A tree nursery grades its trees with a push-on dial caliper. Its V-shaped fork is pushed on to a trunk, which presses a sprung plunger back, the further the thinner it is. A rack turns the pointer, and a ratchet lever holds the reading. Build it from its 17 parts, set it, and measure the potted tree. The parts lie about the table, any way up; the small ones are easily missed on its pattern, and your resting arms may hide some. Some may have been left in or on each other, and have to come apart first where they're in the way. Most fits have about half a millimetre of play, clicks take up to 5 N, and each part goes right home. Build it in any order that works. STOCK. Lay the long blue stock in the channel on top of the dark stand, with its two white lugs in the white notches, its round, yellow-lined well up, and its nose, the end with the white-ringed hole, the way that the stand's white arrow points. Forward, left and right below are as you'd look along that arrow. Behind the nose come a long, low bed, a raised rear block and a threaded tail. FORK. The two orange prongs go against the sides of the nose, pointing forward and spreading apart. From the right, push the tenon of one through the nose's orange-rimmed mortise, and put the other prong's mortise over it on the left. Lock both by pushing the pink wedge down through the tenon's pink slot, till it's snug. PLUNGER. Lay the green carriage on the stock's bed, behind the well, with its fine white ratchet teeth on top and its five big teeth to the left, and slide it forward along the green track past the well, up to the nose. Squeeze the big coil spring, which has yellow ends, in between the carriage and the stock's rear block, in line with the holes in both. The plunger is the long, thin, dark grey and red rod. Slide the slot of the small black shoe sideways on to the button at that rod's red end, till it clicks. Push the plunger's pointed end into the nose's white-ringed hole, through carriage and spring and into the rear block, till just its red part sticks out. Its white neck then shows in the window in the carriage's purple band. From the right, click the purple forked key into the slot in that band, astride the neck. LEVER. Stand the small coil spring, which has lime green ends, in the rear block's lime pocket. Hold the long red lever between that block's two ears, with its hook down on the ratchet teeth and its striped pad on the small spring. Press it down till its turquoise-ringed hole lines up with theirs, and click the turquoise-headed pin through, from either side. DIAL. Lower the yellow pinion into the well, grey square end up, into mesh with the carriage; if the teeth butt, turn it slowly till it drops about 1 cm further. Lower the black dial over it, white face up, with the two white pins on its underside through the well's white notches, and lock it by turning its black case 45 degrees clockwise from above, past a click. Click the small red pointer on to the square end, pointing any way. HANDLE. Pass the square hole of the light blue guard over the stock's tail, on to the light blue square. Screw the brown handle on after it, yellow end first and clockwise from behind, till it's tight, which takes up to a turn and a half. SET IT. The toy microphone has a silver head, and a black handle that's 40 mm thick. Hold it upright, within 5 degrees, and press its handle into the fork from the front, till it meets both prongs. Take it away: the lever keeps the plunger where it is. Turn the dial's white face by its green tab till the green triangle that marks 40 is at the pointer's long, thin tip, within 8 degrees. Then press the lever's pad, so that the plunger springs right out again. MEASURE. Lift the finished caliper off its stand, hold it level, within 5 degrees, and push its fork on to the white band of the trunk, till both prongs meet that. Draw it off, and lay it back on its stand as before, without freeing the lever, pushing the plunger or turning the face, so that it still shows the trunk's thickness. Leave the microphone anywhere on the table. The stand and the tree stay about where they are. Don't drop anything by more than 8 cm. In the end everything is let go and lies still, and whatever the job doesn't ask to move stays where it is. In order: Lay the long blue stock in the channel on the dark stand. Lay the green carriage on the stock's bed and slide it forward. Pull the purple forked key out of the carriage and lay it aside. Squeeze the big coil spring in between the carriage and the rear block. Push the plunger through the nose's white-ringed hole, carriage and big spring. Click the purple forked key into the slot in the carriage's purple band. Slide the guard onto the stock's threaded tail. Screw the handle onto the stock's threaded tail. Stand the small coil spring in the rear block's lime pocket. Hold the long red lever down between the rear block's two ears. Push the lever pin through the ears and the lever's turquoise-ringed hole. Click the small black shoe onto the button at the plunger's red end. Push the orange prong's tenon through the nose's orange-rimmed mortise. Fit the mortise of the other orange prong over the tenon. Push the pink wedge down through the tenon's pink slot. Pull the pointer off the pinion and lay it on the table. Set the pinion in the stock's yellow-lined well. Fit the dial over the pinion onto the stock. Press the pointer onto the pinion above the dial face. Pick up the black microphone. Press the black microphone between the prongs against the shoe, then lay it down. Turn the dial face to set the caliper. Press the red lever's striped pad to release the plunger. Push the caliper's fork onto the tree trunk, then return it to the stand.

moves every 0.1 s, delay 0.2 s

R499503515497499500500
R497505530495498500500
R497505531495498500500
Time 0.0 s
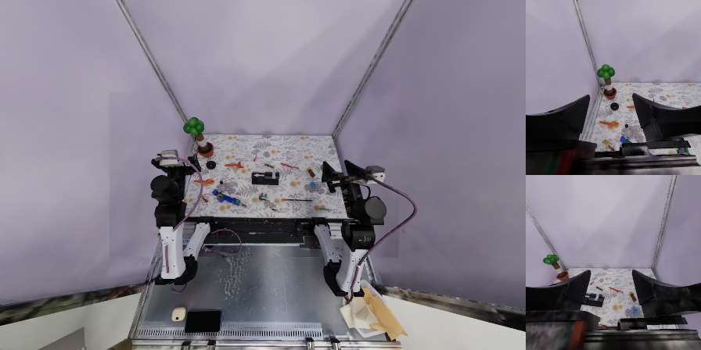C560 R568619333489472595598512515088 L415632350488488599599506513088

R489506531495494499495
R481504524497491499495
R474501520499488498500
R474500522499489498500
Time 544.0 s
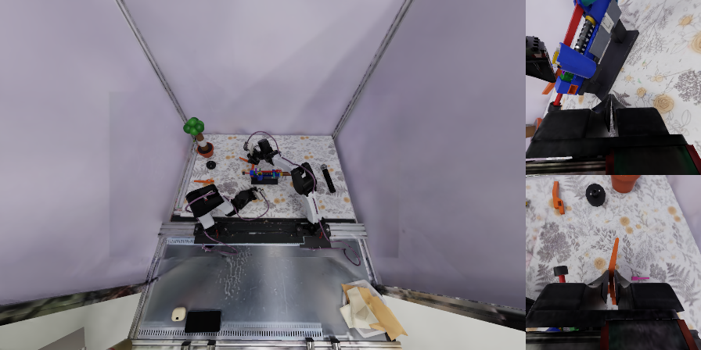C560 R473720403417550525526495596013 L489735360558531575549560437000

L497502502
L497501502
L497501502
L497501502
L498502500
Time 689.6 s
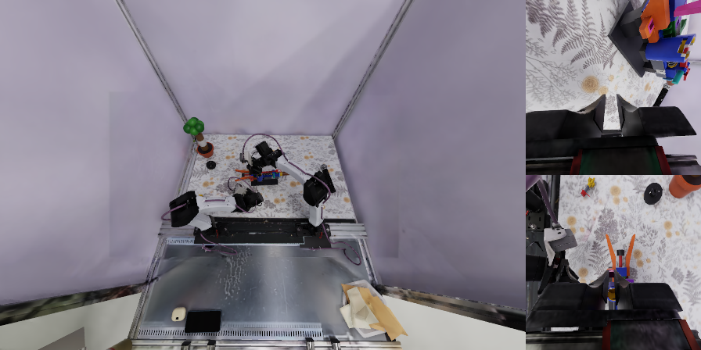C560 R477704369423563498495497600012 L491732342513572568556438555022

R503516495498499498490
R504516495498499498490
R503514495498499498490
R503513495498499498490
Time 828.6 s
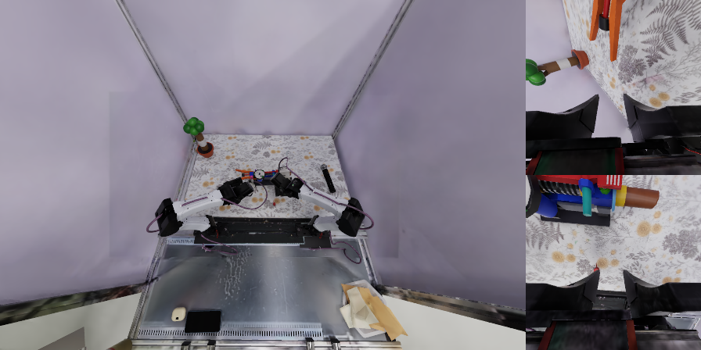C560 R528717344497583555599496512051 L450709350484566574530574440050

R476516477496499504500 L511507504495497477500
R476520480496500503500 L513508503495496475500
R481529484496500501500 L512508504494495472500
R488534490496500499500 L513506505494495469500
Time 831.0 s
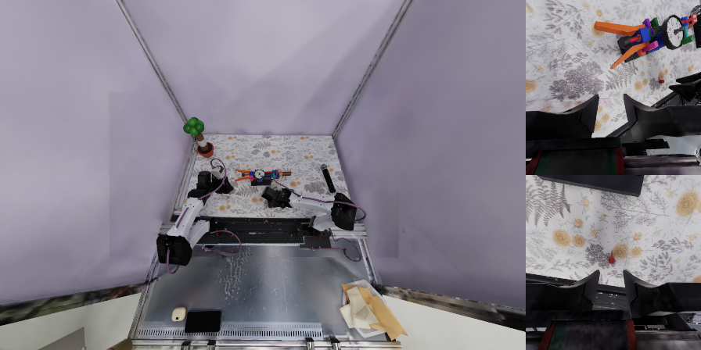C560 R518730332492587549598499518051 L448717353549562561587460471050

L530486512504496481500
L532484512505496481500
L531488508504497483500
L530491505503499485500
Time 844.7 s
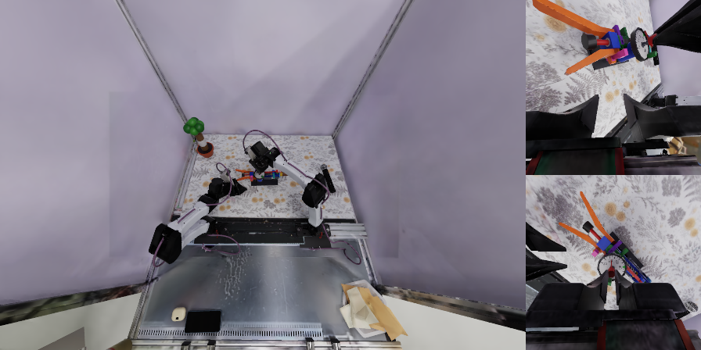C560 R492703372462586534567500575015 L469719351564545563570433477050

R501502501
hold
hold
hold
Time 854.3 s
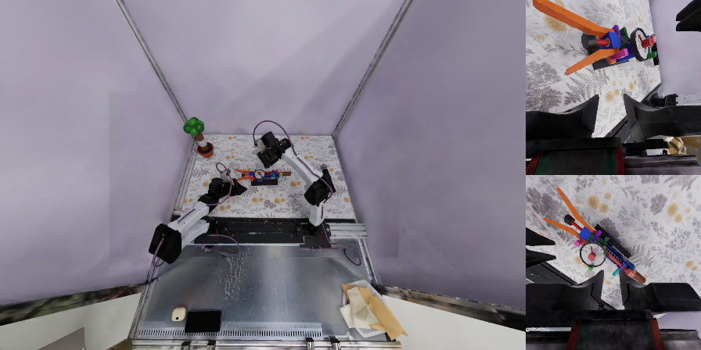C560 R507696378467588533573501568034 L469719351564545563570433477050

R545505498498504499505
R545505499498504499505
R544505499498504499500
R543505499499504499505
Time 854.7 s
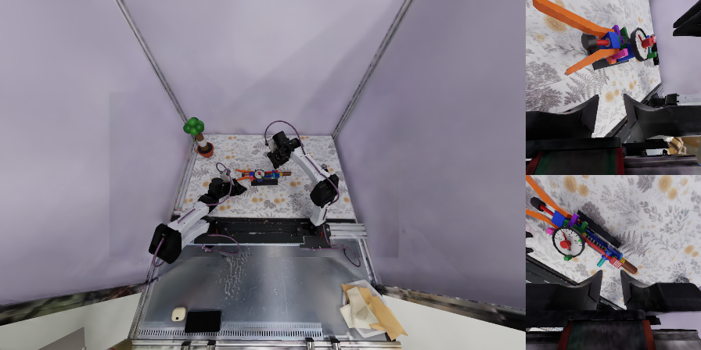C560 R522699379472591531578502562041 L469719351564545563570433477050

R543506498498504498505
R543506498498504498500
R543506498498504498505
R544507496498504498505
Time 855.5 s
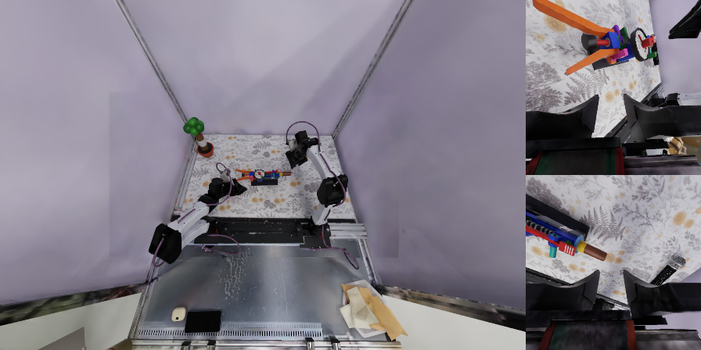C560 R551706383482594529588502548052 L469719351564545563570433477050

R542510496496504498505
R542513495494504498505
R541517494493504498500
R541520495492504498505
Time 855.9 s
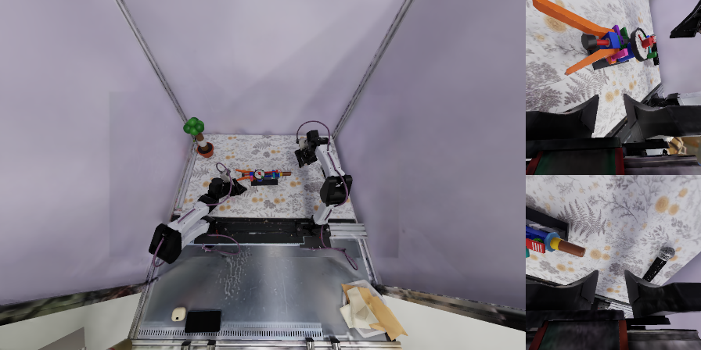C560 R565706386486594530591501541058 L469719351564545563570433477050

R541519495492504498505
R540517495492504498500
R541514496493505498505
R541511498493505498505
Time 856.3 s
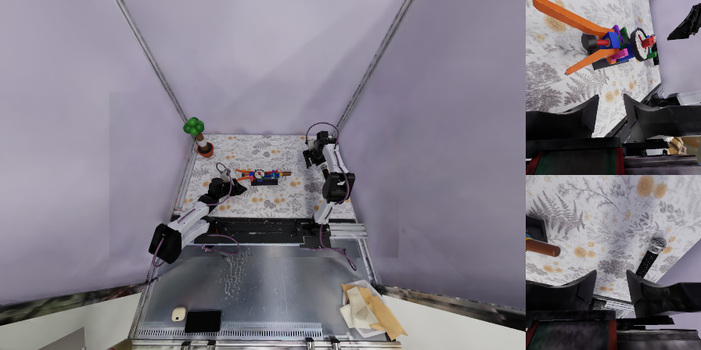C560 R580711387490596527594501533064 L469719351564545563570433477050

R541510497493505498500
R542511497493505497505
R542512496493506497500
R536511495493505497500
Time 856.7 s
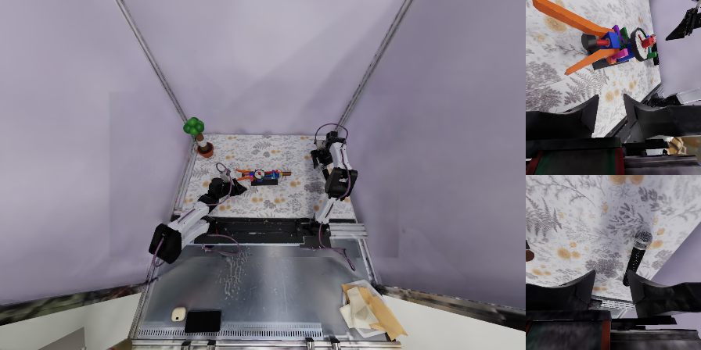C560 R593715389493597524597501525069 L469719351564545563570433477050

R532511497494504497500
R527511498495503497500
R522511498496503498500
R517509497496502498500
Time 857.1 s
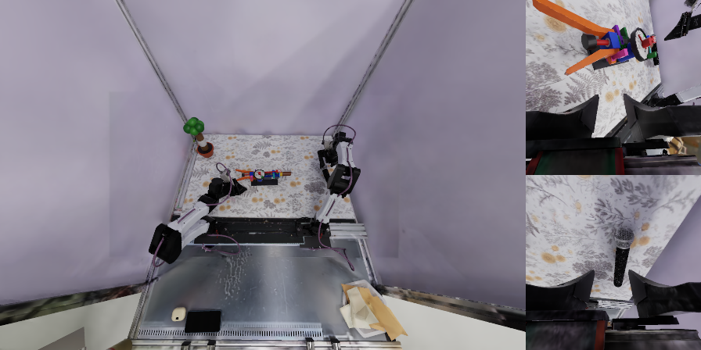C560 R605719391496597522598500518072 L469719351564545563570433477050

R511510496496501498500
R506511496496500498500
R503512495497499499500
R503512495497499499500
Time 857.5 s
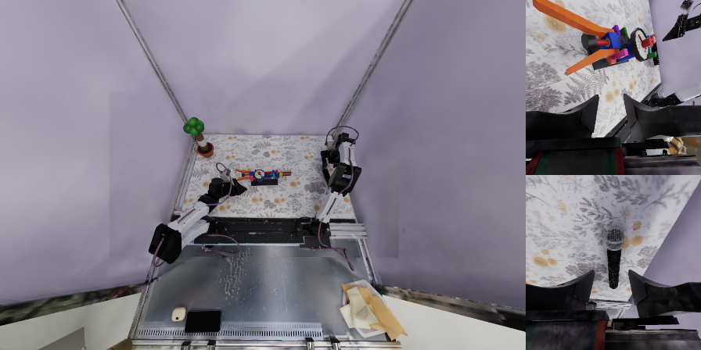C560 R610722392497598521599500514072 L469719351564545563570433477050

R503514494497499499500
R502516492495499499500
R501519490494499500500
R501518490494500500500
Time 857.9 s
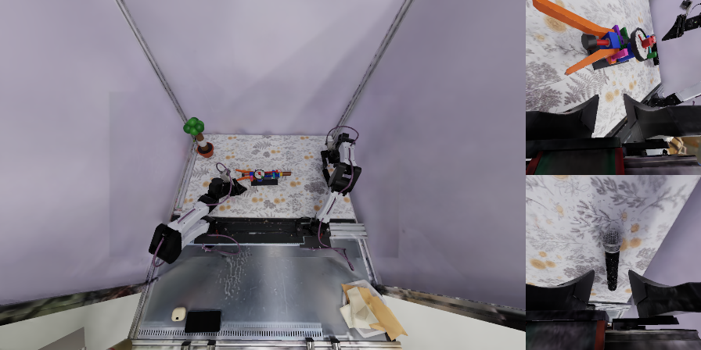C560 R611723393497598522599500514072 L469719351564545563570433477050

R501514490495500500500
R500511490495500500500
R500509490496499499500
R499509490496499500500
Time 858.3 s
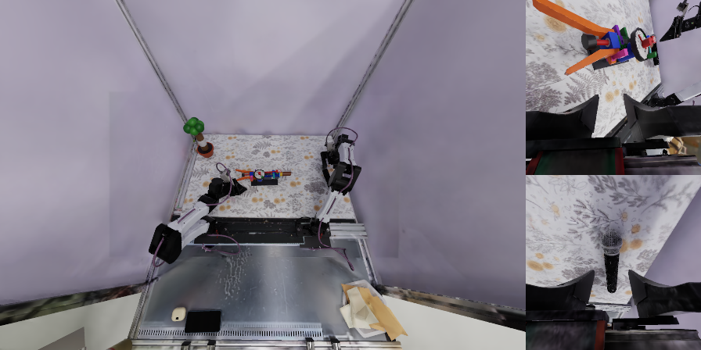C560 R612725393497598521599500514072 L469719351564545563570433477050

R499509490496499500500
R499505491496499499500
R500502494
R500500496
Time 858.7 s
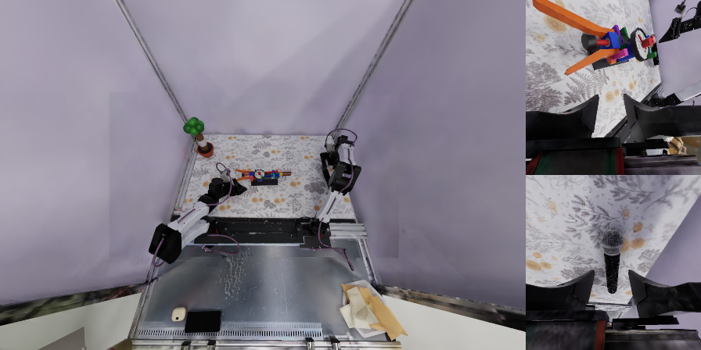C560 R612727391497598519599501514072 L469719351564545563570433477050

R499500497
R499499498
R498499499
R498499499
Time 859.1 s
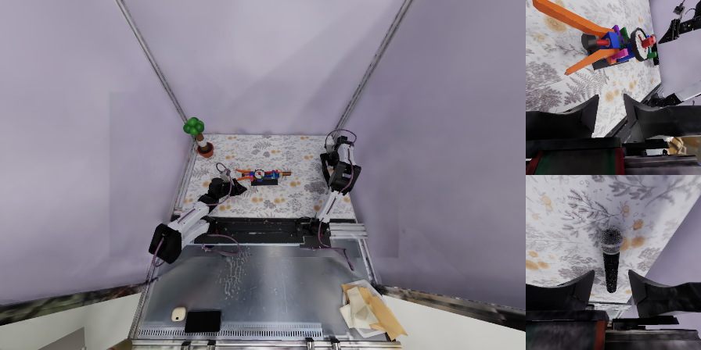C560 R612728391498598517599500515072 L469719351564545563570433477050

R498499499
R499499499
R499499498
hold
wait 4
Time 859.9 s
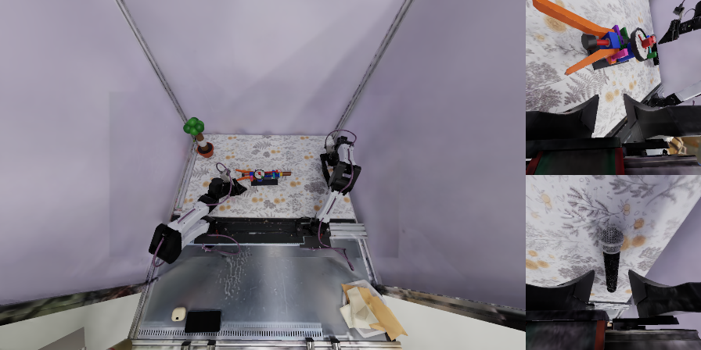C560 R612728390498599516599500515072 L469719351564545563570433477050

R499502507
R498506512502501500500
R498511518
R498516524
R498519527
R498518528504501500500
R499515524505501499494
R500512522505502499494
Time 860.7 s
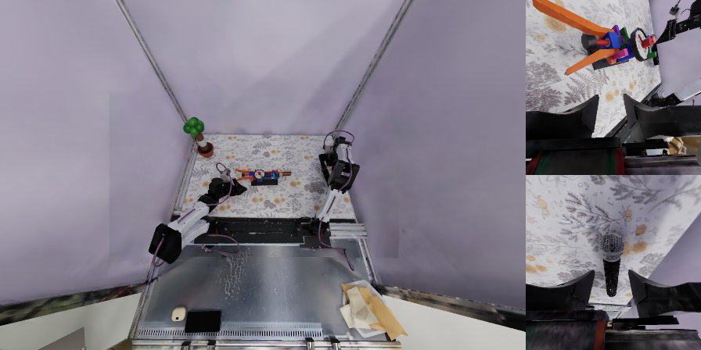C560 R611733392497599514599501515072 L469719351564545563570433477050

R500512520505502499492
R499514518504502500500
R499513516504502500500
R498514513503502500500
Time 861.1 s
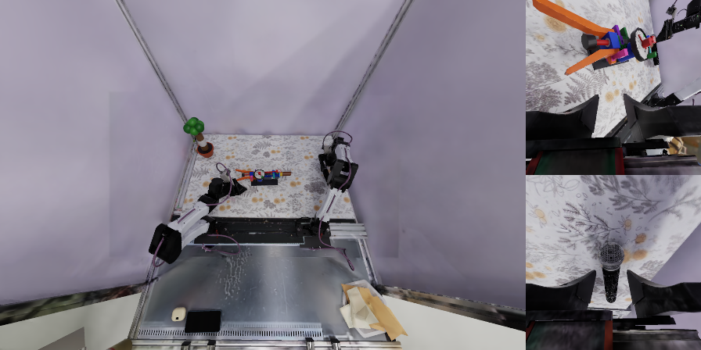C560 R612736395497599516599500516065 L469719351564545563570433477050

R498514511
R497517508501501500500
R496518506
R496516506
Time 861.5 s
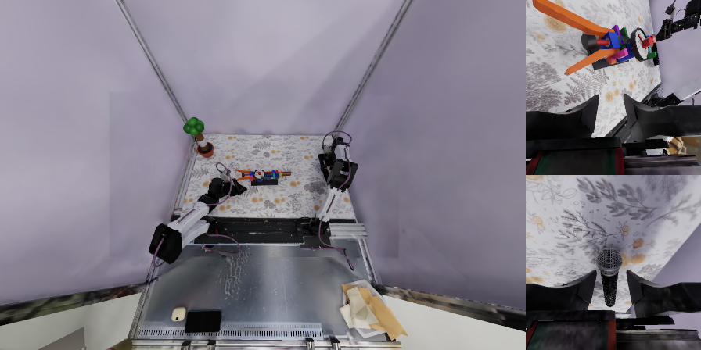C560 R612737397498598518599499515064 L469719351564545563570433477050

R496513506
R497510507
R497510507
R497509507
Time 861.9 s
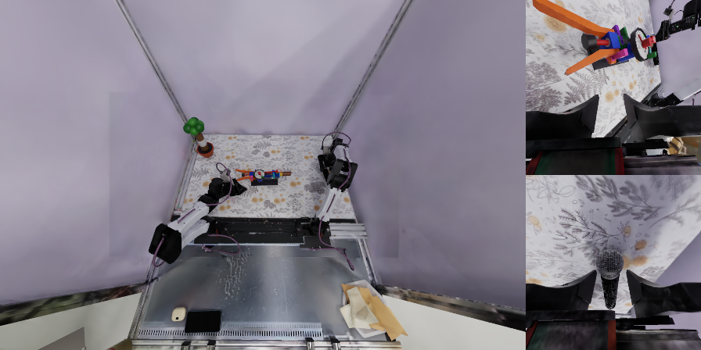C560 R612739396498598517599500515064 L469719351564545563570433477050

R497509507
R497508506
R498505504
R500501503
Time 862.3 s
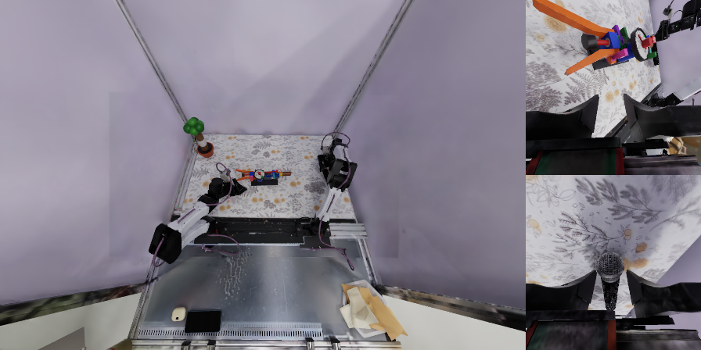C560 R611741397498598518599500515064 L469719351564545563570433477050

R501499502
R501498501
hold
hold
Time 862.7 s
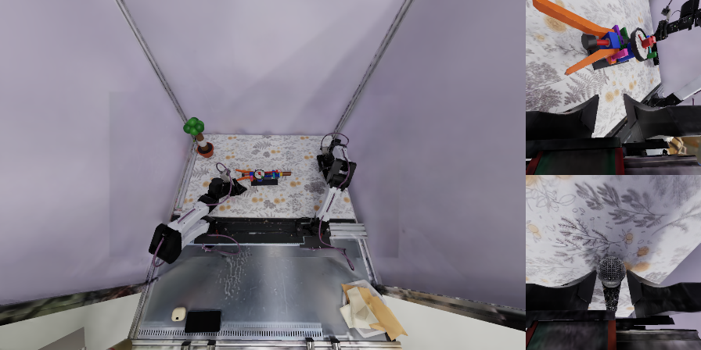C560 R611742398498598518599500515064 L469719351564545563570433477050

hold
R501499500500500501460
R501499500500500501460
R501499500500500500460
R501499500499500500460
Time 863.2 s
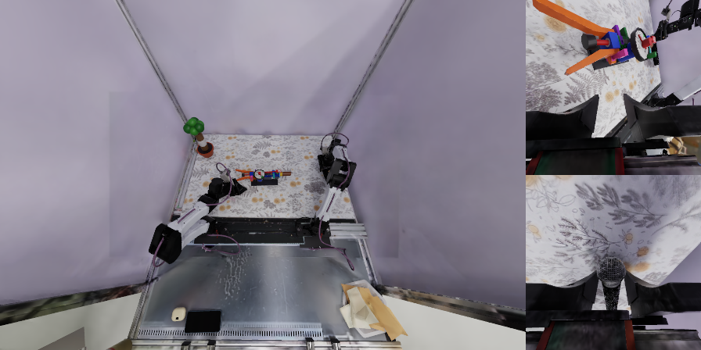C560 R611742398498598518599500514050 L469719351564545563570433477050

R501499500499500500460
R501499500500500500460
hold
hold
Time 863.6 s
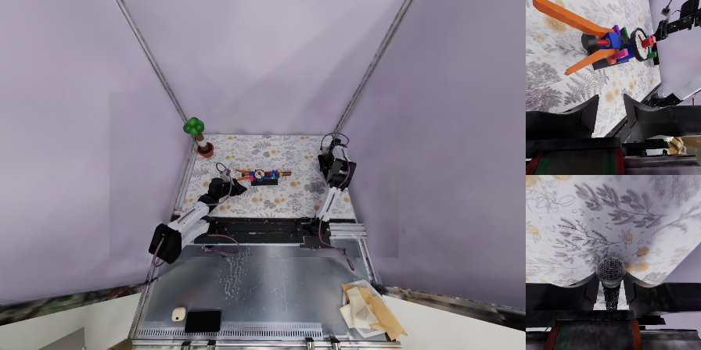C560 R611742398498598518599500514048 L469719351564545563570433477050

hold
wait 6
R500499500500500500518
R500499500500500500518
R502499496500500500517
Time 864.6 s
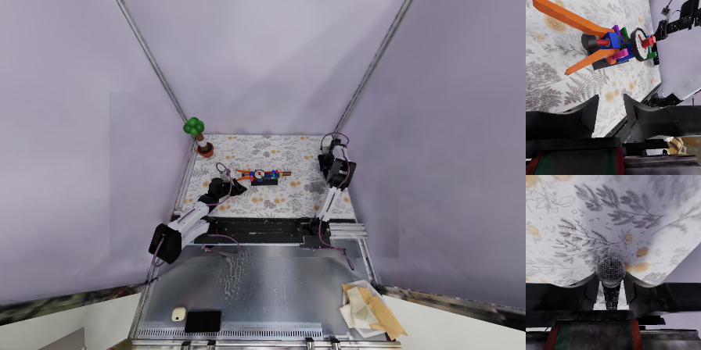C560 R611742398498598518599500514048 L469719351564545563570433477050

R503499493
R503499489
R504498487
R505494490
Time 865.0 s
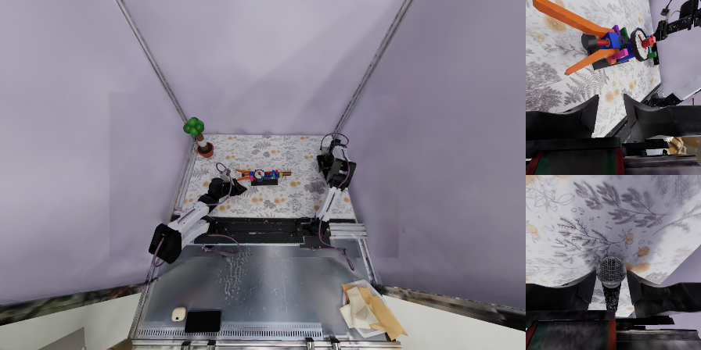C560 R611743397497599517599500514064 L469719351564545563570433477050

R505495491
R505495494502499499500
R504495494
R504495493
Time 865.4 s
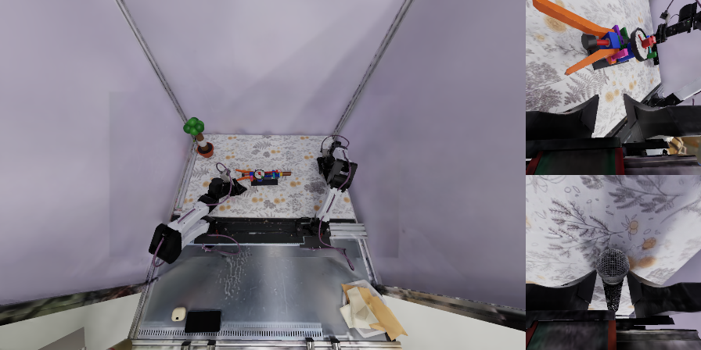C560 R611743393497599515599501514064 L469719351564545563570433477050

R504495493501500499500
R504495495
R504495498
R503495499
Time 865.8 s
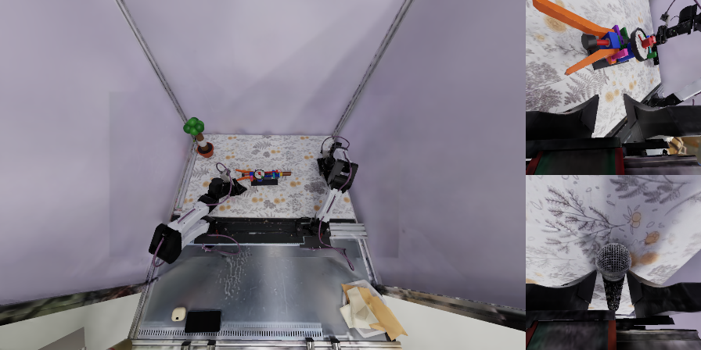C560 R611743391497599515599501514064 L469719351564545563570433477050

R503495499
R503495499
R503495499
R503495500
R502495501
R501496502
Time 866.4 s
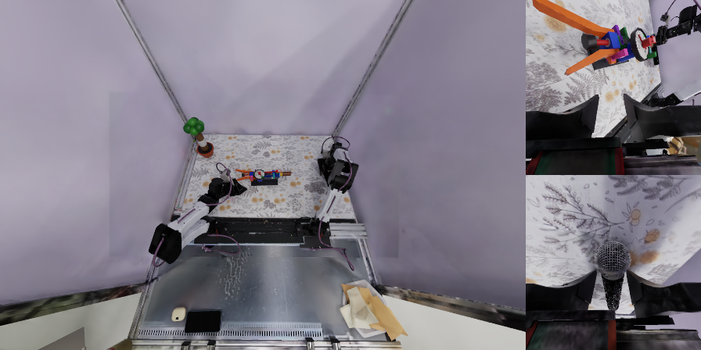C560 R611743391497599515599501513064 L469719351564545563570433477050

R500498502
hold
hold
hold
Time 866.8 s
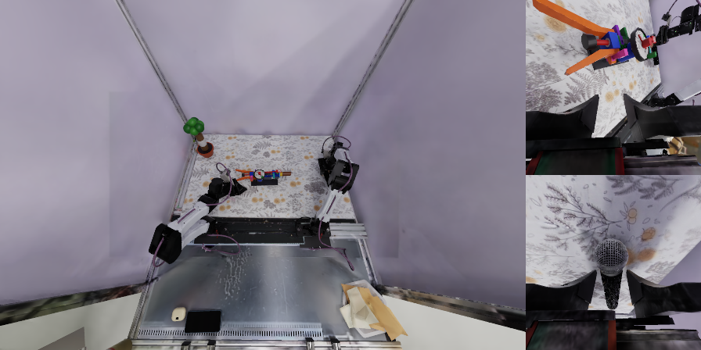C560 R612742391497599516599500514064 L469719351564545563570433477050

R500501501501500500460
R500501500500500500460
R500501500500500500460
R500500500500500500464
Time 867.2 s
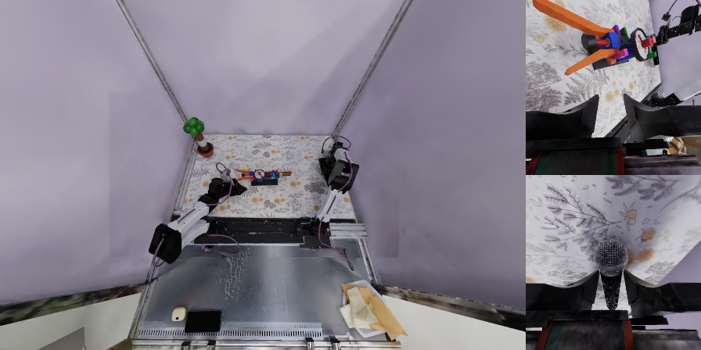C560 R612742391498599516599500514045 L469719351564545563570433477050

R500500500500500500464
R500500500500500500464
hold
hold
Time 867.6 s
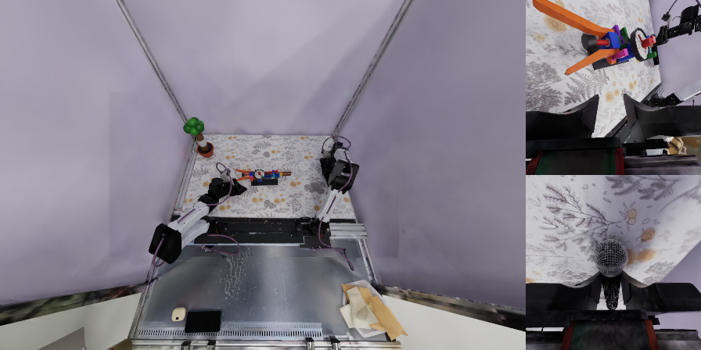C560 R612742391498599516599500514037 L469719351564545563570433477050

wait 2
R498491496498500501490 L502498499502504500500
R497482491496500501490 L503495497505507500500
R494471495498499502490 L506491495508512500500
R492460501501499502490 L507488494510514500500
R482454506508496506490 L508485494512517500505
R471454506513494510490 L508481495515519500505
R470465502511494511490 L507482496513517499500
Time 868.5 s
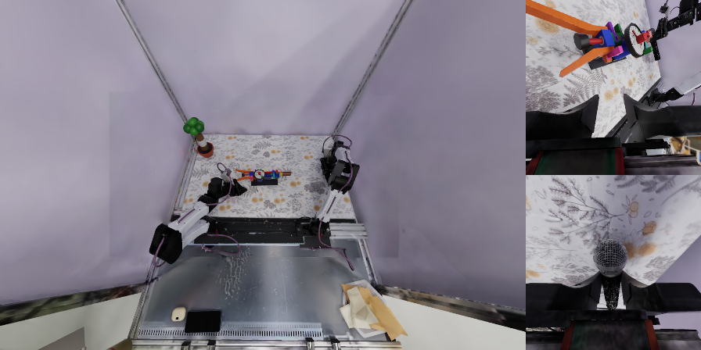C560 R611737390497599514599501514037 L470718350569543559568434469051

R461474496510493513490 L508478497514517499500
R455483493509491515490 L509476497515517499500
R454488491508491515490 L508477497515517499500
R452483494511491516490 L507478497515517499505
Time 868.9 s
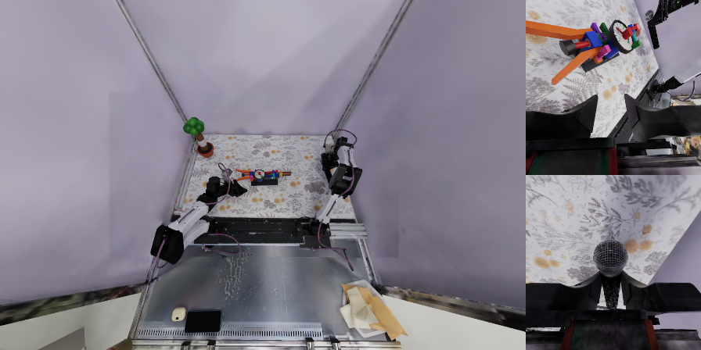C560 R605726390489596526598506518037 L471715349576537553563437454054

R452479497513491516490 L507478496515518499505
R454480498513491515490 L507479496514517499500
R452480497513491516490 L507478496515517499500
R450480497514491517490 L507478495515518499500
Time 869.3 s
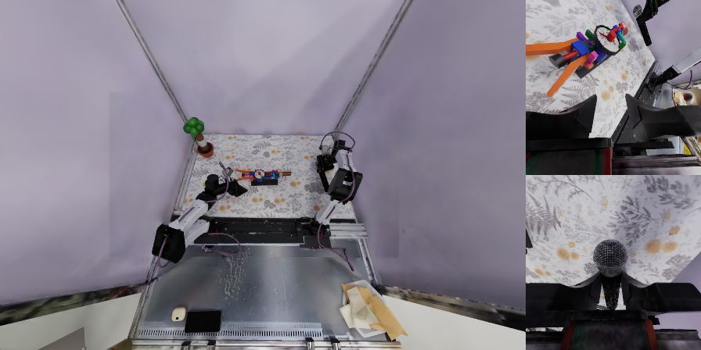C560 R594722385476592531595517525037 L472711348583532546555443439059

R453482497512491516490 L506480495514517499500
R451479497513491517490 L506480495514517499505
R450477498514491518490 L506480494514518499505
R453480497512492517490 L505483493513517500500
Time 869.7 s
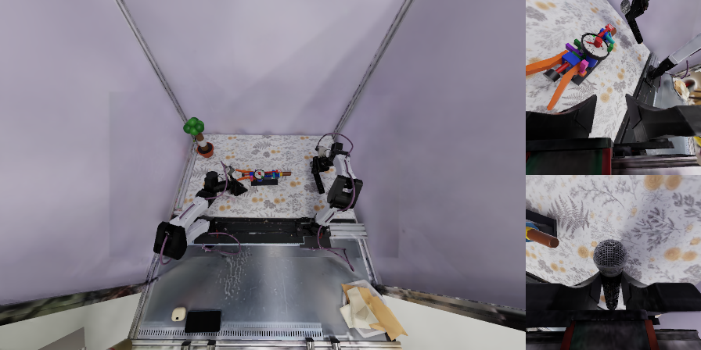C560 R582717381463585538591524535037 L474707348589527537546450427059

R451478496512493518490 L505484493512517500500
R450476498513493519490 L504486491512518500500
R453478497512493518490 L504489491510517500500
R451476497512492519490 L503489492510516500506
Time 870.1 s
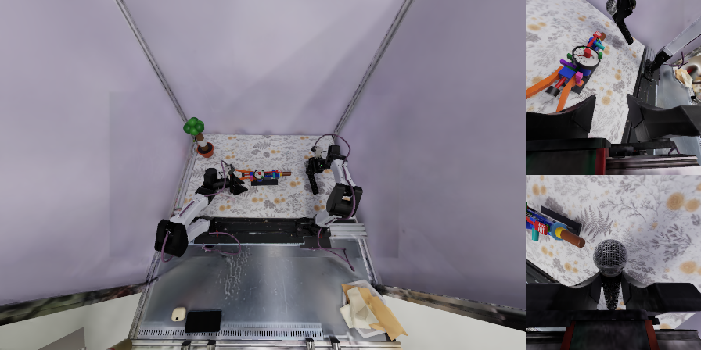C560 R570713378451575544585529545037 L475702348593523528535460416063

R450474498513492520490 L504489492510516500506
R453476498511492519490 L503490492509515500500
R452474497512492519490 L505488495508513499500
R452471498513491519490 L506487496507511499500
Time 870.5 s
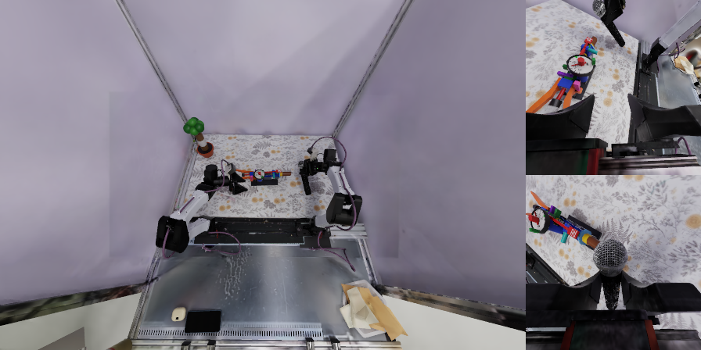C560 R558708374440563548578534553037 L476699348596521518524469408068

R455473497512492518490 L506487497506510499500
R453470496513491519490 L511489496504508499500
R453469496514491519490 L517492493501508499500
R455470496513491518490 L520495490499507499500
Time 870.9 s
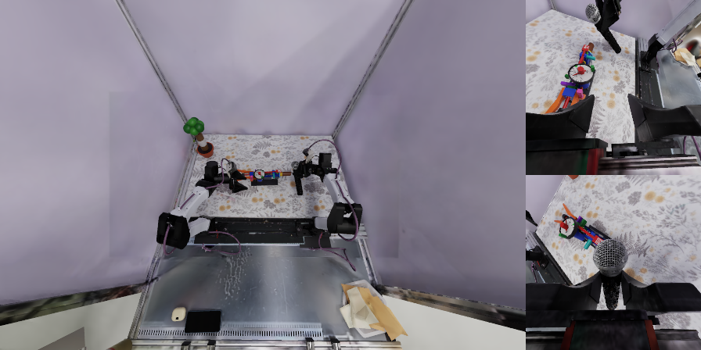C560 R547704371429550550570537561037 L477696349597519513517477404068

R454468495514490518490 L515495493499505499500
R454465494515490518490 L508494498
R456467494514491517490 L504494500
R456466491514491518490 L503495500
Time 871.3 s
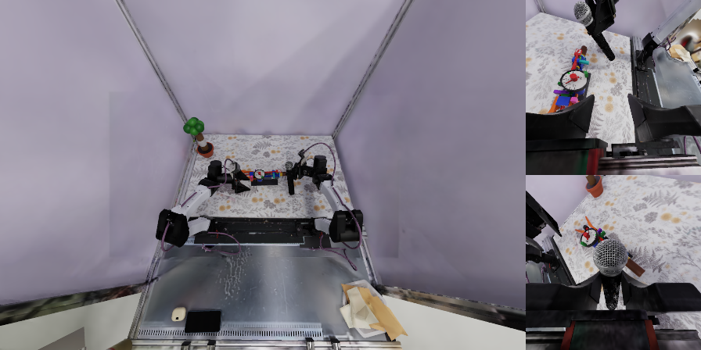C560 R536699369422537550562538569037 L481696347598519506510478403068

R456464492515491518490 L503496500
R459466492515492517490 L503496499
R459465492516492517490 L503497499
R459465492516493518490 L502498499
